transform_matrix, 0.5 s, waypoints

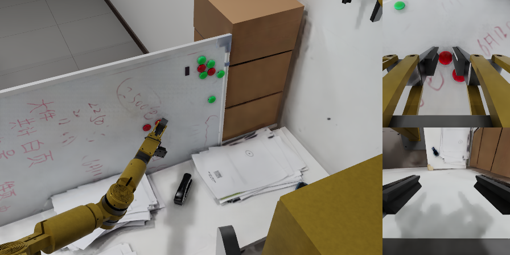R 485 -435 622, 0 -1 -100, 100 -1 0, 91. L 668 72 247, 77 -56 -32, 1 51 -86, 25. Camera -130 330 1084, 64 -29 -71, -42 -91 0
right matrix: 0.007 1.000 0.002 0.485 1.000 -0.007 -0.009 -0.435 -0.009 0.002 -1.000 0.622; gripper: 0.091
left matrix: -0.640 0.012 0.768 0.668 -0.657 0.508 -0.556 0.072 -0.397 -0.861 -0.317 0.247; gripper: 0.025

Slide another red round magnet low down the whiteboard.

right matrix: 0.007 1.000 0.001 0.483 1.000 -0.007 -0.008 -0.433 -0.008 0.002 -1.000 0.621
left matrix: -0.640 0.011 0.768 0.670 -0.657 0.510 -0.555 0.078 -0.398 -0.860 -0.319 0.241; gripper: 0.036
